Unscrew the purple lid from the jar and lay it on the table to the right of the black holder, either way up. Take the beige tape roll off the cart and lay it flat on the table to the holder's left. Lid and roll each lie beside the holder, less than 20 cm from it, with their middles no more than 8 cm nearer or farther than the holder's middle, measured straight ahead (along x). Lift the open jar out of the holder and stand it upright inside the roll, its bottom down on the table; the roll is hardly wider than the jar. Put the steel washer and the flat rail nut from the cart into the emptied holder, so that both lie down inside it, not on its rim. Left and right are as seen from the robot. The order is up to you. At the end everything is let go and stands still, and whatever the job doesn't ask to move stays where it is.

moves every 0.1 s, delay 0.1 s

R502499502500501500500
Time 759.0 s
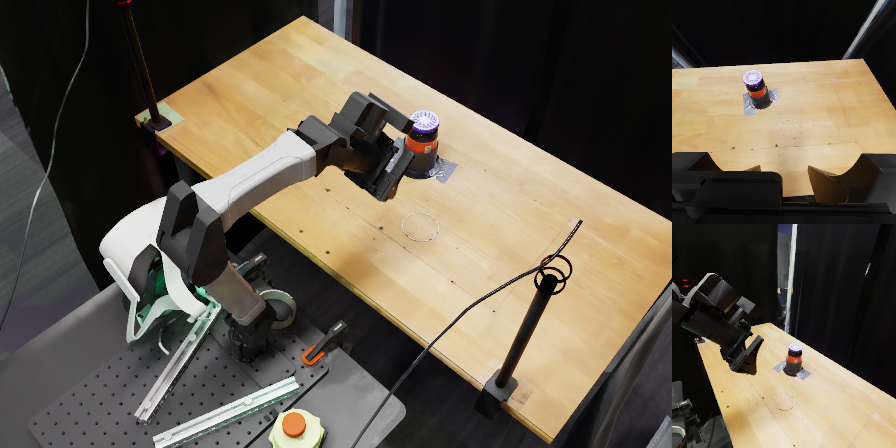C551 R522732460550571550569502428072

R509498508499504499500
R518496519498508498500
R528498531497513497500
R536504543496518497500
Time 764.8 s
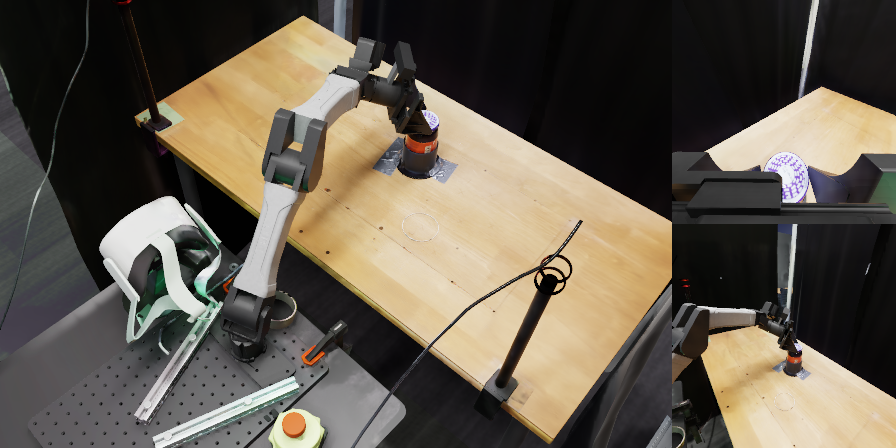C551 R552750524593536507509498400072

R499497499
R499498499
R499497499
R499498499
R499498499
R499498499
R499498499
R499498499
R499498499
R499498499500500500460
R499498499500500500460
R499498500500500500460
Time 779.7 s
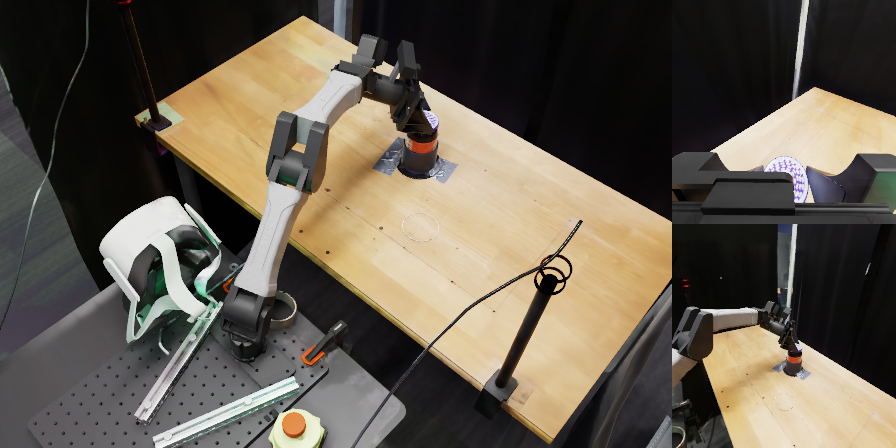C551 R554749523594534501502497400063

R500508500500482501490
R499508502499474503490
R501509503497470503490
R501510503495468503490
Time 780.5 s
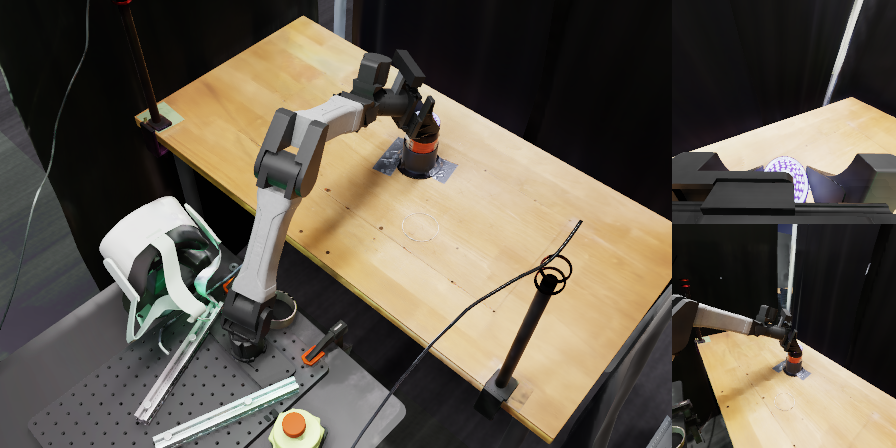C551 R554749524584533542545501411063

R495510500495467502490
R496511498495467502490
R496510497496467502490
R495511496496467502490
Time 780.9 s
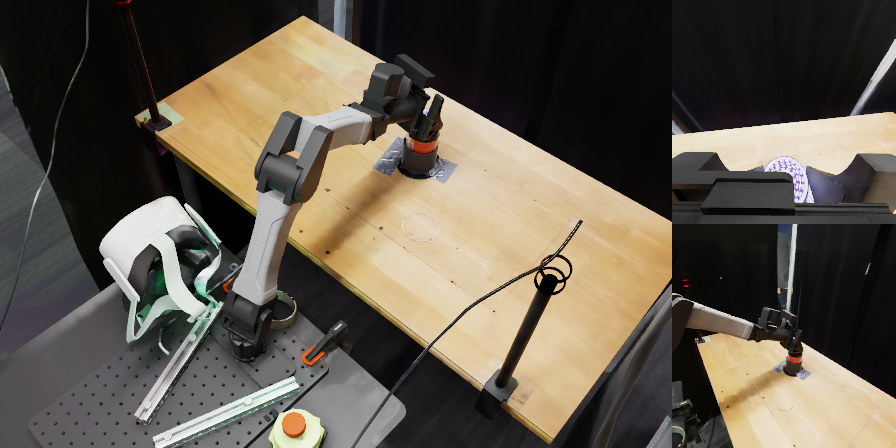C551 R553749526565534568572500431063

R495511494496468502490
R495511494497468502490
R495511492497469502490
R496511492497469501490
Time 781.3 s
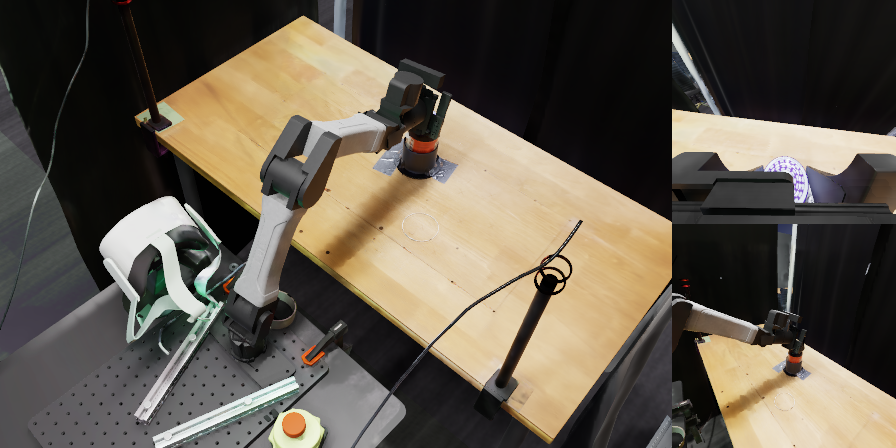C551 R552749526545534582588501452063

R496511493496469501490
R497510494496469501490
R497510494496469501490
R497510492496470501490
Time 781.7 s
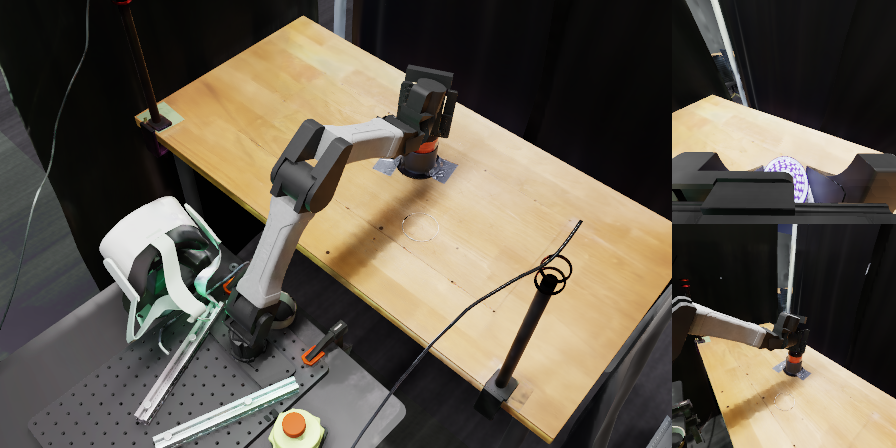C551 R551749526515534593599501484063

R498509491497470501490
R498507490497471501490
R499504490497471500490
R499496489498479500490
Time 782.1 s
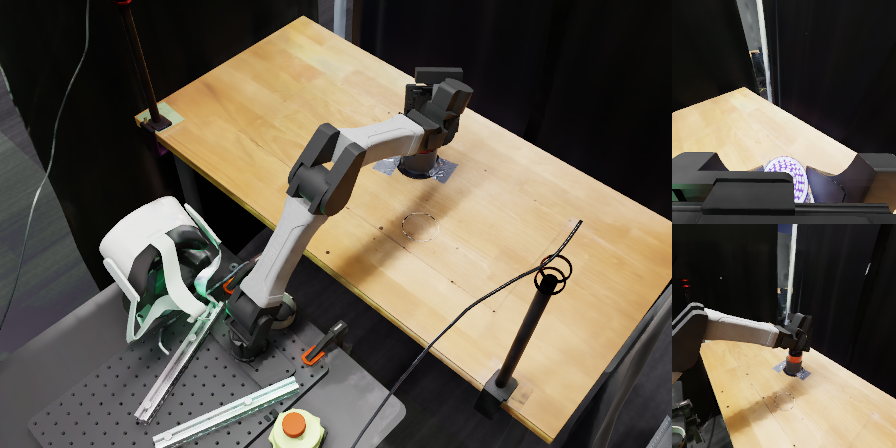C551 R550748527487535593599503512063

R500488489498488499490
R502480489499495498490
R504472491500497498490
R503478493
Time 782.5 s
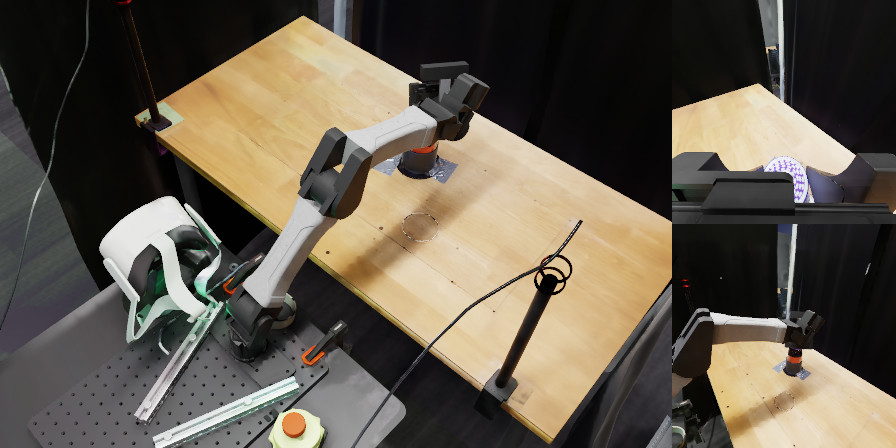C551 R551744525483537591598502517063

R500488495
R498499495500498502490
R498502495500498503490
R499500496
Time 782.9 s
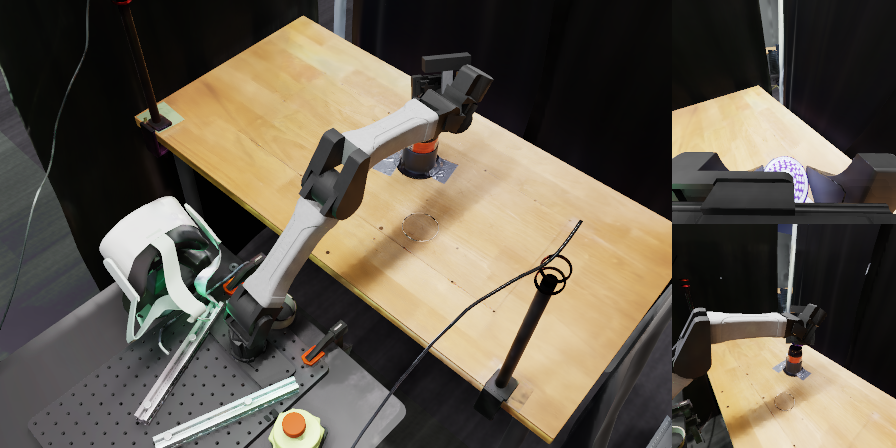C551 R551741525483537591598501518063

R499500496
R499499497
R500500498
hold
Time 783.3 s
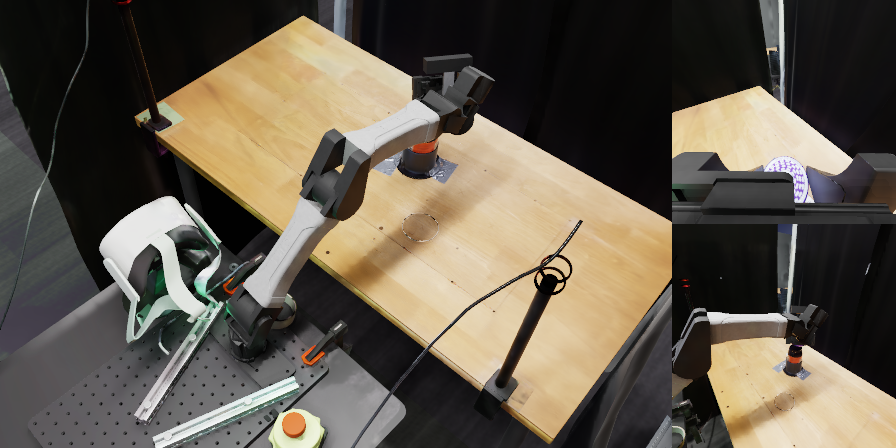C551 R551741524482537591598503518063

hold
hold
R500497501
R500497501
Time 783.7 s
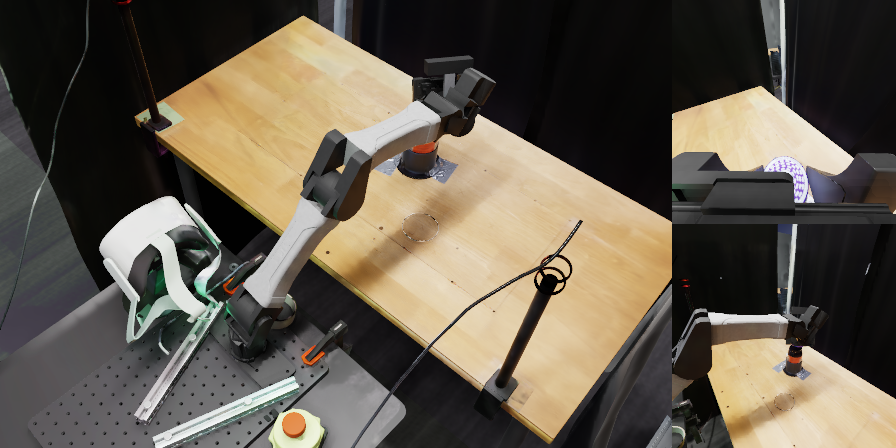C551 R551742523481537591598503519063

R500497501
R510498489500505499490
R520499478500511499490
R529500467500515499490
R528491470501515497490
R530485471502518495490
R529489473502519495490
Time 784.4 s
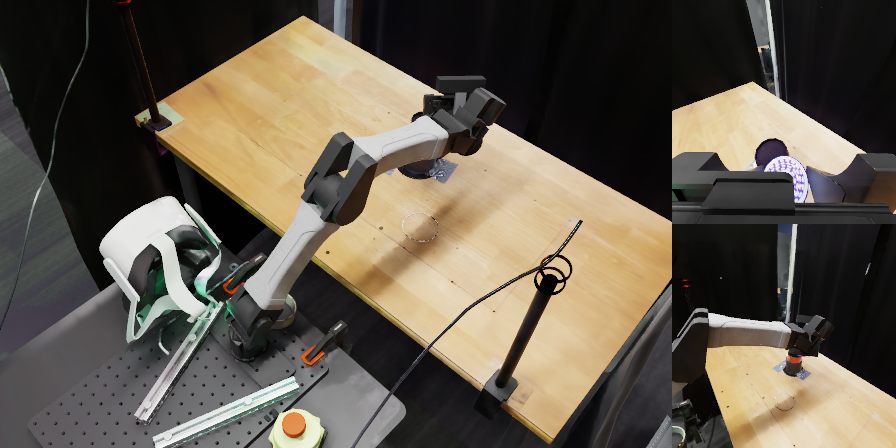C551 R559748513490538592599507508063

R530493471502520495490
R526490478502517495490
R526495481503517494490
R525498484504517492490
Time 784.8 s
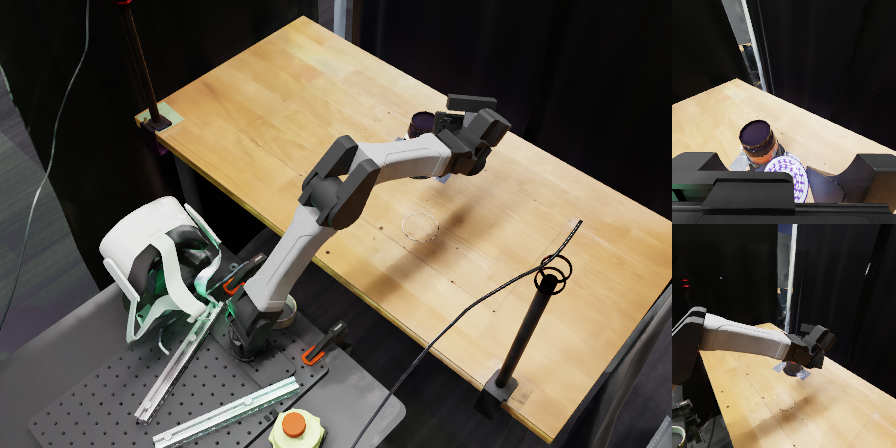C551 R564754505502541591599508494063

R523504484504518492490
R522497488505516492490
R524497488505516491490
R526497489506516490490
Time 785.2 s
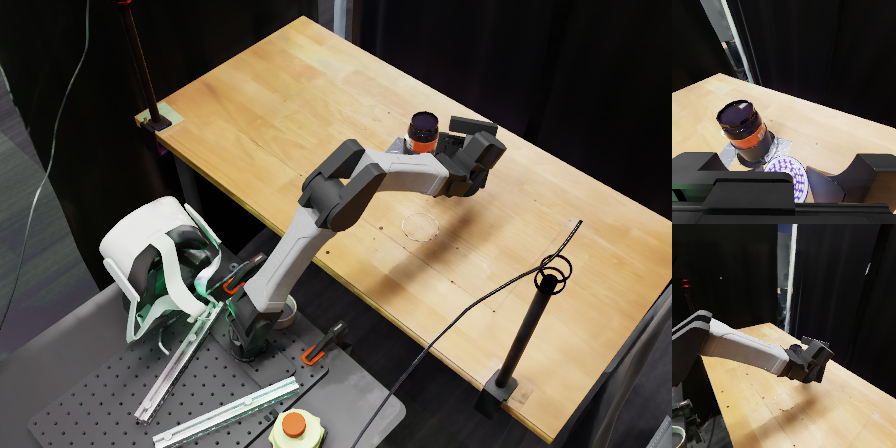C551 R567765501512543590598509483063

R525505487505517491490
R522502489505515492490
R522507490504515492490
R522514491504515493490
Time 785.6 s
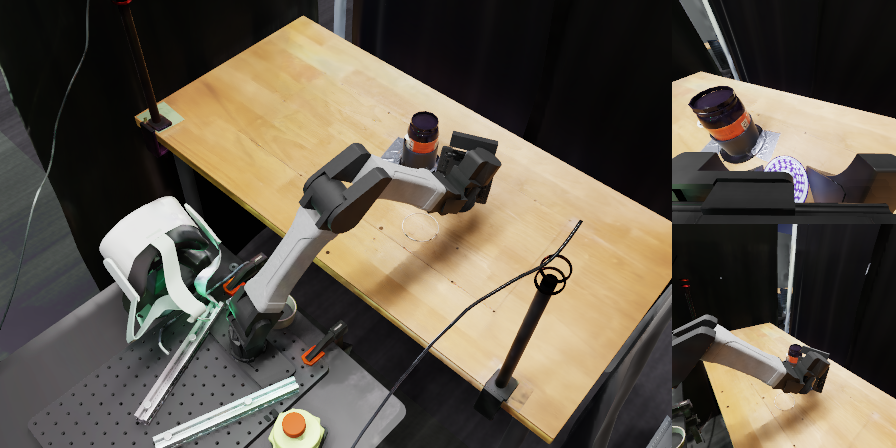C551 R571771497523541588596505473063

R518512493504512495490
R514516494503510497490
R510516495502508498490
R508515496502507498490
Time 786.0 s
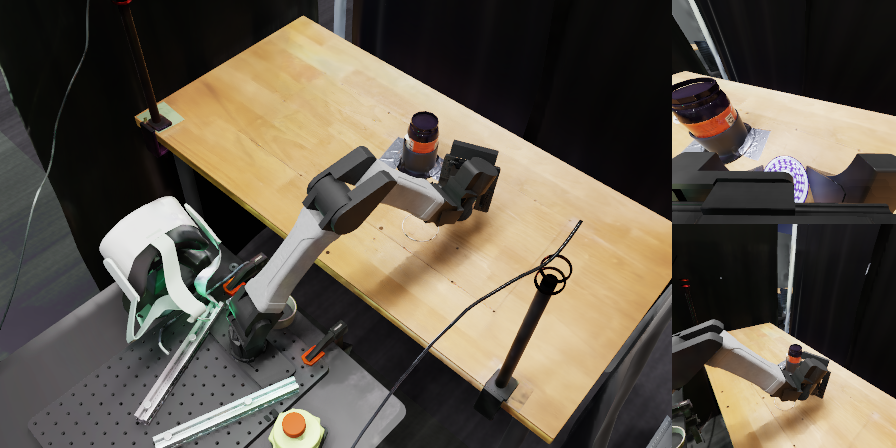C551 R573776496529539587595502468063

R507517496502506498490
R506512496502506498490
R505507496502505499490
R505502496502505499490
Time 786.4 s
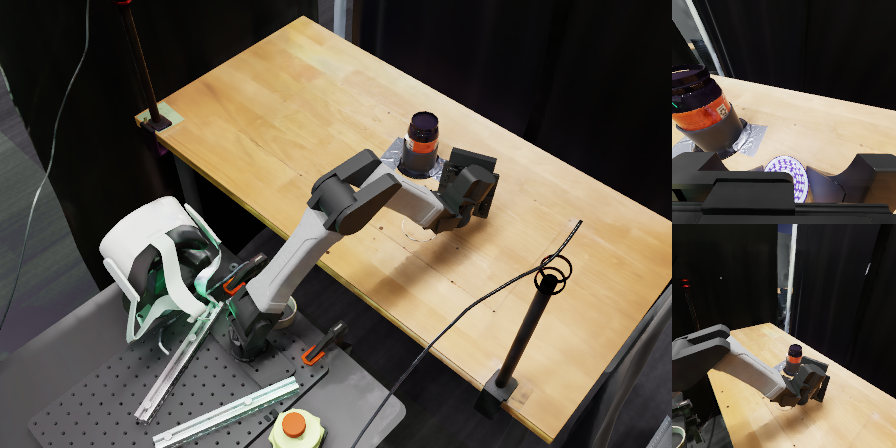C551 R574780496530539587594502467063

R506499497502505498490
R505499497502505499514
R505500497501505499511
R504500497501504499511
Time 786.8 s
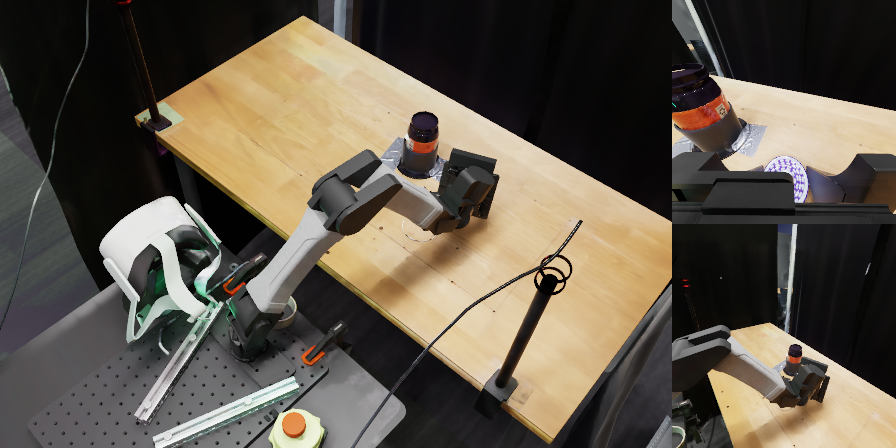C551 R574780496532538587594502465073

R503500498501503499500
R502499498
hold
hold
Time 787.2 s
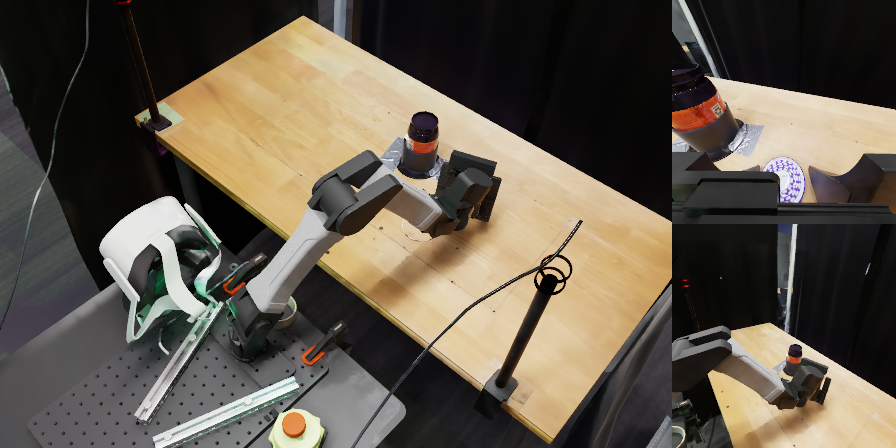C551 R575780495534537587593501463075

R498476497
R496454493
R496456494
R496459495
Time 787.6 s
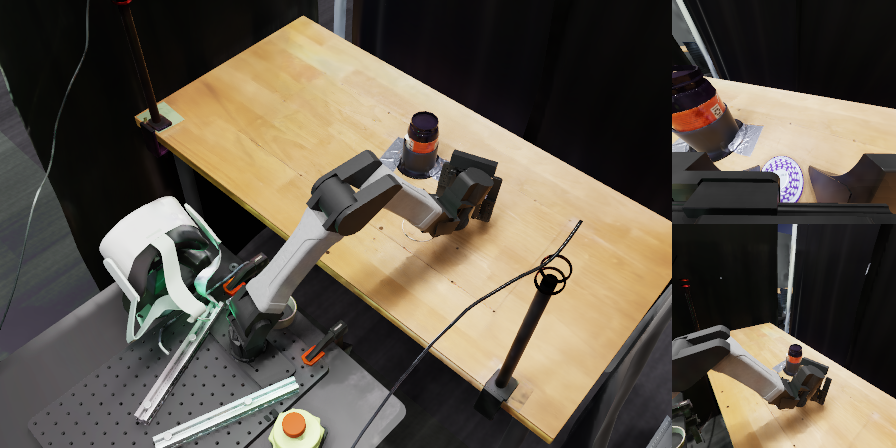C551 R575775494535536586593501462075

R497471498
R495485499
R494490499498499503500
R495489499
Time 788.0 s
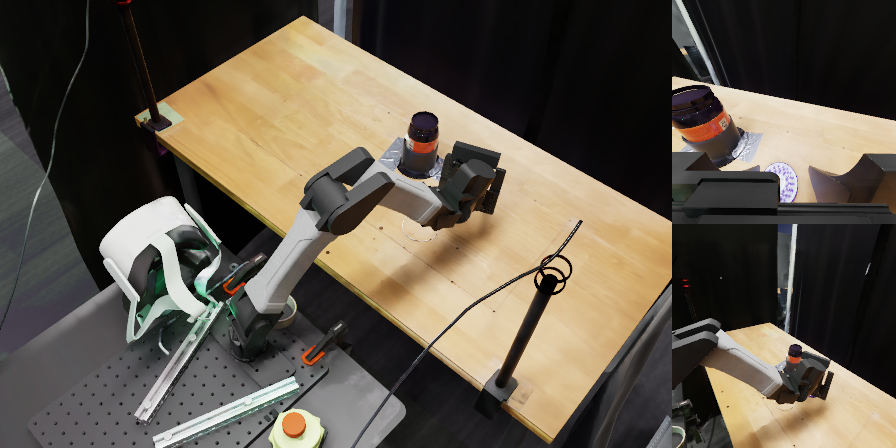C551 R575772493535536586592501462075

R496487500
R499485501
R501485502
R502490503
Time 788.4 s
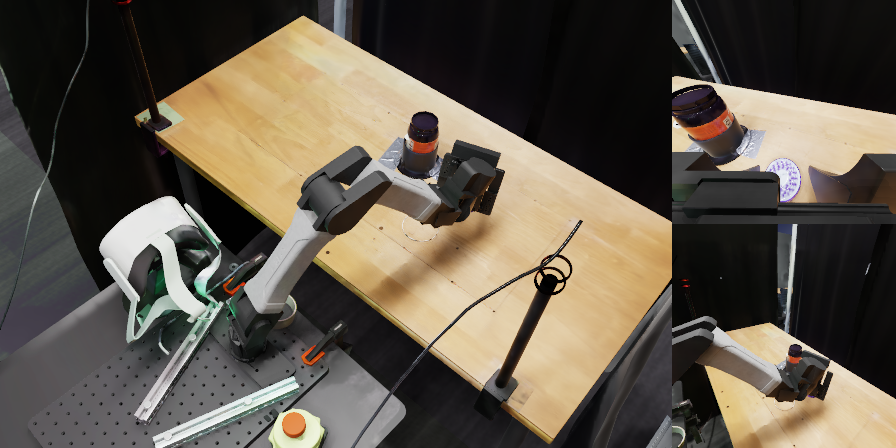C551 R574770493534538586592502462075

R502495503
R500499502
hold
hold
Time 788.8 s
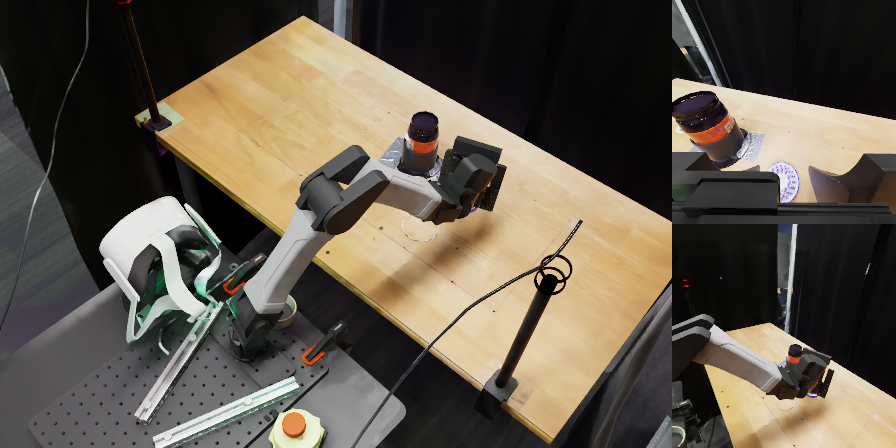C551 R574769493535538586592502462075

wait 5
R498500500
R493499499498500501500
R486496495496500502500
R477493490494500504500
R467492483491501506500
R455496478487502508500
R445503472483502511500
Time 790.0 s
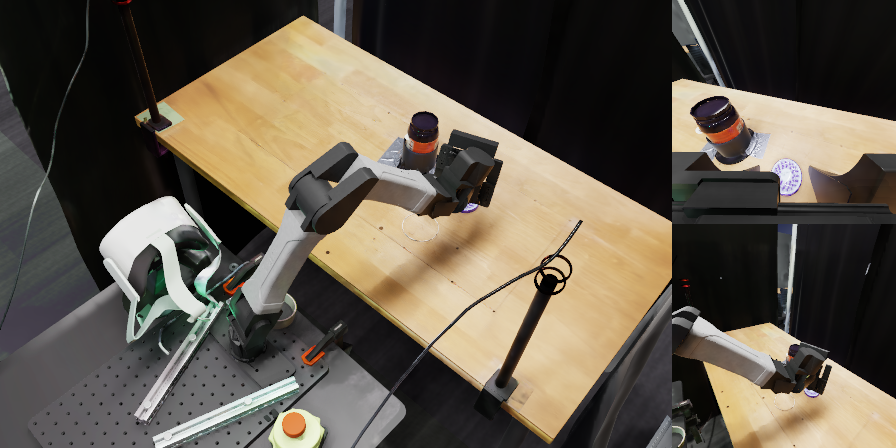C551 R568761490534542584592502462075

R435509466480502513500
R428514457477501514500
R421518449475501515500
R416521441473501516500
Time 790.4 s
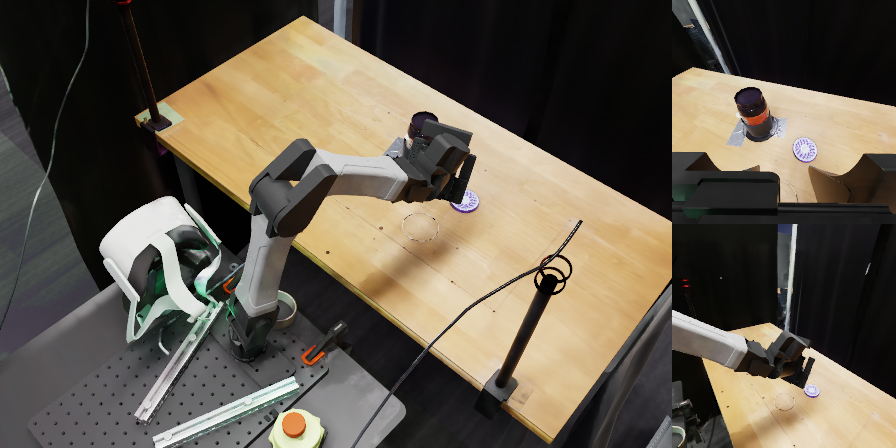C551 R546756479528559576592504462075

R411524435472500516500
R408526429470499516500
R407529424469498516500
R408531420469497516500
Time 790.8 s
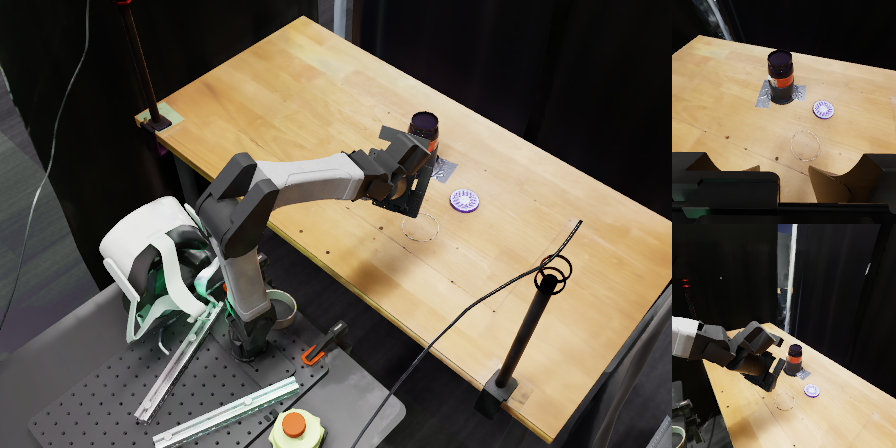C551 R520755462520576562593506463075

R410532418469496516500
R414531417469495515500
R420530420470494514500
R427528423471494513500
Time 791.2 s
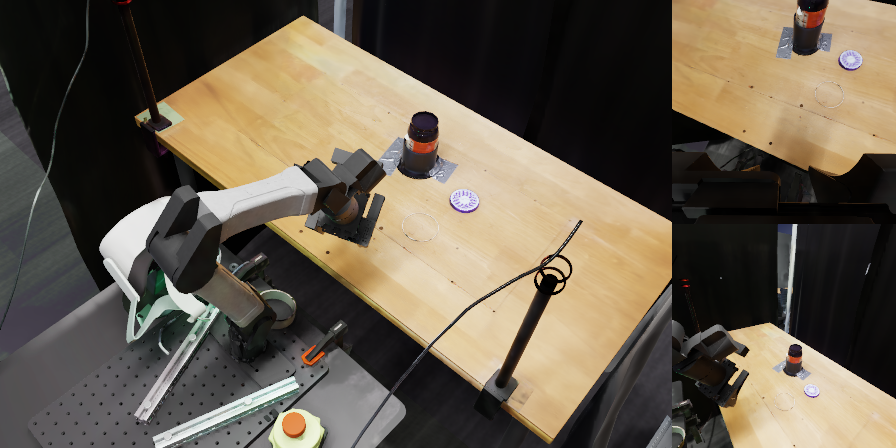C551 R496759442509589545594507467075

R435526428473494513500
R444524435475495512500
R454521443478495510500
R463518454481495508500
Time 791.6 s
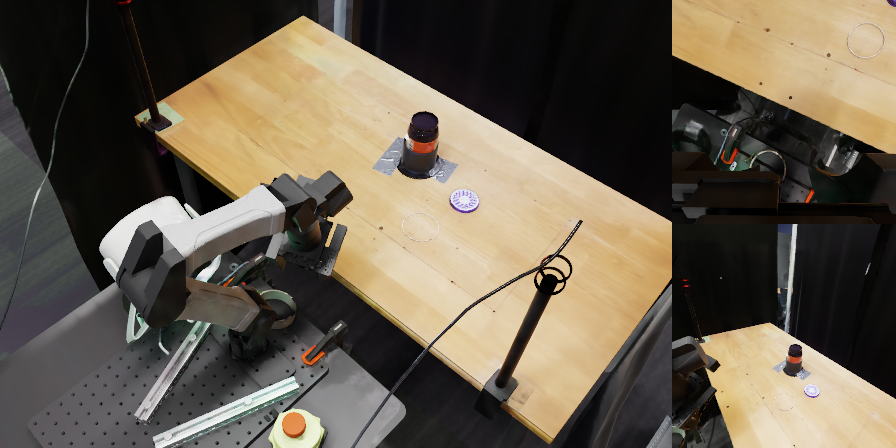C551 R481763426500596529595509470074

R474514465485496507500
R484512476488497505500
R491511484491499504500
R494510487492499503500
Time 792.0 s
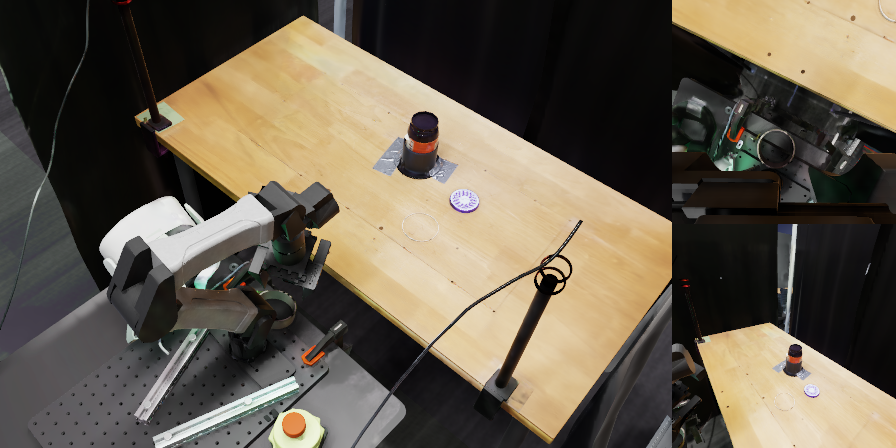C551 R477764421497597524595510471074

R495510489493499503500
R495510490494499503500
R496510490494499503500
R497508492495499502500
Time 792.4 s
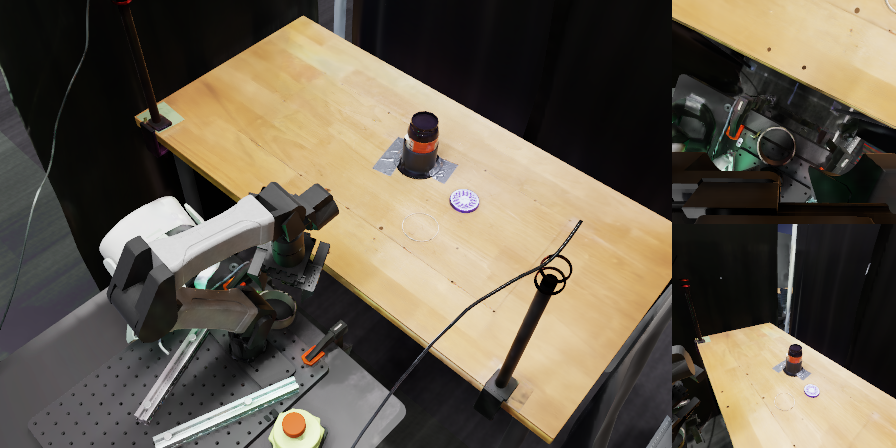C551 R476766420496598521595510472074

R498504495496500501500
R500502498
hold
hold
